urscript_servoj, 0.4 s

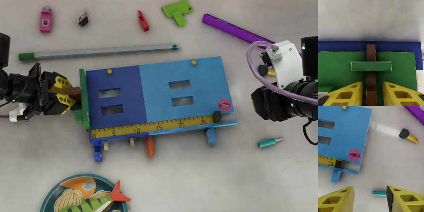R joints 8 76 66 -50 -7 -11, 324 -248 178, 47 18 -87, 34 -94 -1, 34. L joints -2 113 69 -32 54 -107, 379 156 65, 10 -81 -58, 99 14 -1, 21. Camera 3 2 859, 40 -5 -91, -3 -100 4
servoj([0.1316, 1.3309, 1.1531, -0.8814, -0.1173, -0.1884]) # right
rq_move(163) # right
servoj([-0.0337, 1.9695, 1.2073, -0.5641, 0.9447, -1.8729]) # left
rq_move(197) # left

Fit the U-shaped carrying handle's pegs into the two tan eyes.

rq_move(162) # right
servoj([0.0299, 1.9200, 1.2898, -0.7884, 1.0049, -1.7613]) # left
rq_move(195) # left
